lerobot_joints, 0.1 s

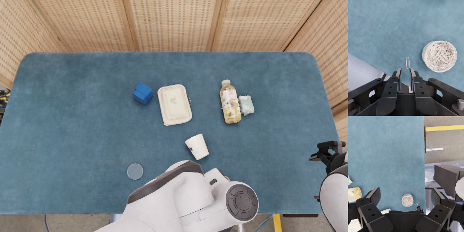R joints -6 -36 -10 -150 -7 114 33, 334 -358 299, -2 0 -100, -100 1 2, 85. L joints -35 14 -21 -142 11 154 -146, 262 -148 59, -1 0 -100, 60 -80 0, 15. Camera 256 -14 853, 36 3 -93, 8 -100 0
{"right_j1.pos": -6.4, "right_j2.pos": -35.6, "right_j3.pos": -10.5, "right_j4.pos": -150.1, "right_j5.pos": -6.7, "right_j6.pos": 113.7, "right_j7.pos": 33.4, "right_grip.pos": 100, "left_j1.pos": -34.6, "left_j2.pos": 14.0, "left_j3.pos": -20.6, "left_j4.pos": -141.7, "left_j5.pos": 10.7, "left_j6.pos": 154.0, "left_j7.pos": -146.0, "left_grip.pos": 17}

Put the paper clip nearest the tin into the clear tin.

{"right_j1.pos": -6.4, "right_j2.pos": -35.6, "right_j3.pos": -10.5, "right_j4.pos": -150.1, "right_j5.pos": -6.7, "right_j6.pos": 113.7, "right_j7.pos": 33.4, "right_grip.pos": 100, "left_j1.pos": -35.0, "left_j2.pos": 14.3, "left_j3.pos": -20.0, "left_j4.pos": -141.5, "left_j5.pos": 11.5, "left_j6.pos": 154.4, "left_j7.pos": -146.9, "left_grip.pos": 24}
